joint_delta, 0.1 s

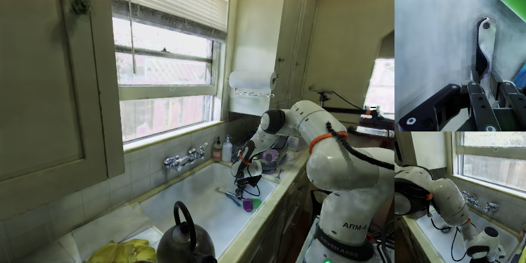R joints -41 66 4 -90 -11 160 -37, 515 -396 -155, 2 -5 -100, -12 99 -5, 20. Camera 13 621 609, 64 -72 -28, -74 -67 3

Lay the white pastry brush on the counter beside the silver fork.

R506364497397516456549480
